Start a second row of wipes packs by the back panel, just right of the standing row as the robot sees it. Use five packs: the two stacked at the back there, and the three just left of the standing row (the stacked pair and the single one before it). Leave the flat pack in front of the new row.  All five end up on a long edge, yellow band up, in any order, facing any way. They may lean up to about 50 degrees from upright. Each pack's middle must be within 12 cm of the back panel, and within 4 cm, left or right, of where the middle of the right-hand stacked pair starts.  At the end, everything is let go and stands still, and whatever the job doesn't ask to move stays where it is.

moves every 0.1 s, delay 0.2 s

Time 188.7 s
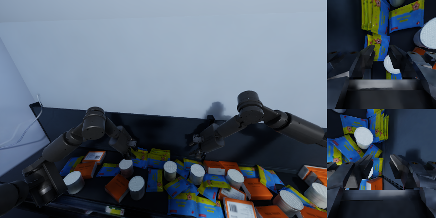C526 R535616361468585542511459591039e630559313 L457630366523592533492535407032e389595314 E500526

L489502497500499502500
L487502496500498502500
L486502496500498502500
L489503497
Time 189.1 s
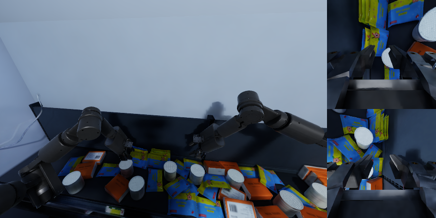C526 R535616361468585542511459591039e630559313 L453631365520593532493534406032e386595314 E500526

L489503497499499502505
L487503497499498502505
L486502497500498502500
L488502498
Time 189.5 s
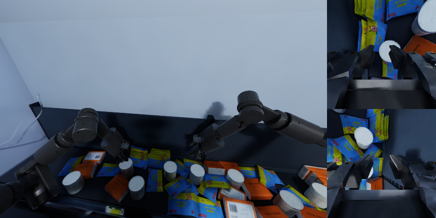C526 R535616361468585542511459591039e630559313 L447632363517593532494533406034e384595313 E500526

L489504498500499502500
L487505497
L487504497500498502500
L489503497
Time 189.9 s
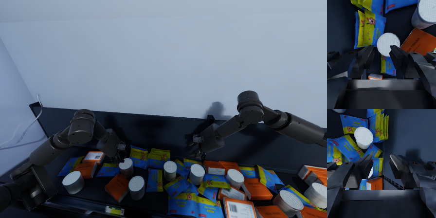C526 R535616361468585542511459591039e630559313 L442633362514594532495533406035e381596312 E500526

L489504497500499501500
L487506497499498502500
L487506497499498502500
L489504498500499502500
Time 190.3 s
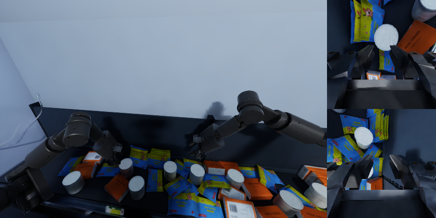C526 R535616361468585542511459591039e630559313 L437635361511594532496533406035e378597311 E500526

L489505498500499502505
L488507497500498502505
L487507497
L489506498499499502500
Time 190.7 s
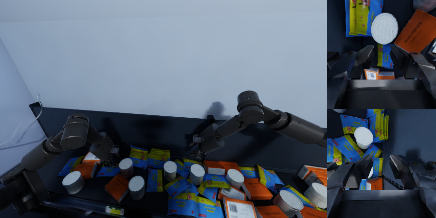C526 R535616361468585542511459591039e630559313 L432637360507595532497532405037e376598310 E500526

L490507498499498502500
L490509498500499502500
L489509498500499502500
L490508498
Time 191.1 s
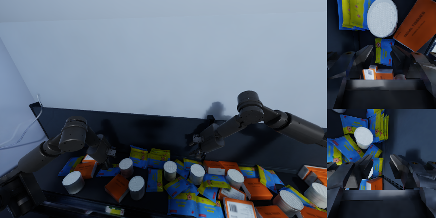C526 R535616361468585542511459591039e630559313 L427639359504595531498531405039e373599308 E500526

L492508499500499501500
L494508499
L495508499
L495507499500500501500
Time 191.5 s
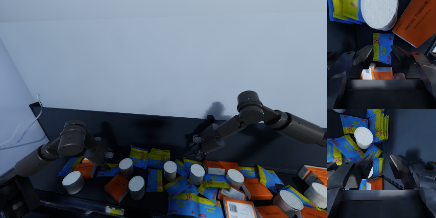C526 R535616361468585542511459591039e630559313 L423643358502595531500531405039e370601306 E500526

L495506499
L496505500
L497504500500499501500
L498504499500499501505
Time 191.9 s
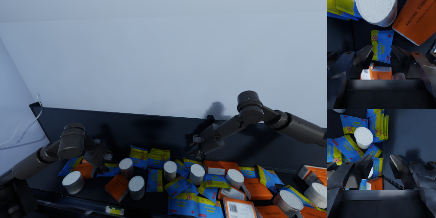C526 R535616361468585542511459591039e630559313 L421645358501595531499531405039e369602305 E500526

L498505500500500500505
L498505500
L498504500
L499504500
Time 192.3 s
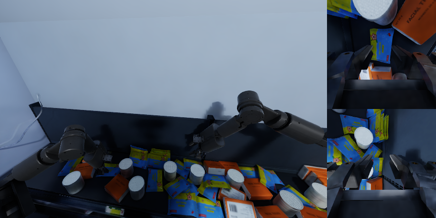C526 R535616361468585542511459591039e630559313 L420647358500595531500531405042e368603304 E500526

L499504500e502507497
L499504500e502507497
L498504500
L498504500
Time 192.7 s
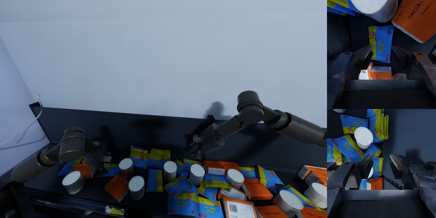C526 R535616361468585542511459591039e630559313 L419649357499595531500531405042e368604303 E500526

L498504500
L499503500
L499503500
L499504500
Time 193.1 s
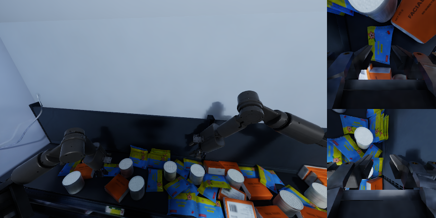C526 R535616361468585542511459591039e630559313 L419650357500595531499531405042e368605302 E500526

L499503500
hold
hold
hold
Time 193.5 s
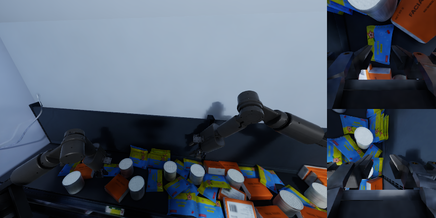C526 R535616361468585542511459591039e630559313 L419651357500595531499531405042e367606301 E500526

hold
L499504500
L498508499
L498510499
L499509500500501500500
L499509500
L498509500
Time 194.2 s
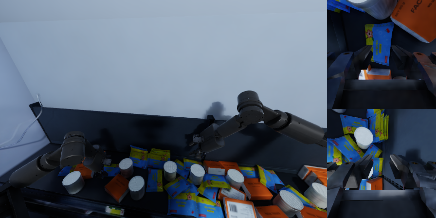C526 R535616361468585542511459591039e630559313 L418654357500595531499531405042e366607300 E500526

L498509499500501500500
L498509500
L499509501
L500510501
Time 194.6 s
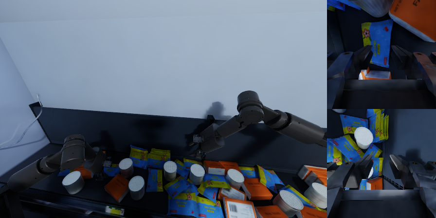C526 R535616361468585542511459591039e630559313 L418658357501595531498531405042e365609298 E500526

L500506505
L500502509
L501500510
L501500511500501500500
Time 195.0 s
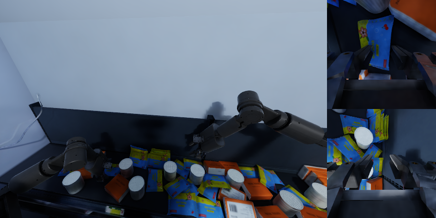C526 R535616361468585542511459591039e630559313 L417661359500595531498531405042e365610297 E500526

L502500511
L501500511
L501500511
L502500511500501500500
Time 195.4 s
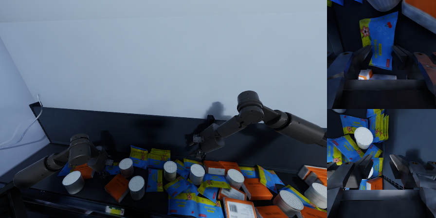C526 R535616361468585542511459591039e630559313 L417661364500595531497531405043e366608299 E500526

L502500511
L501500511500501500500
L501500511
L502500511500501500500
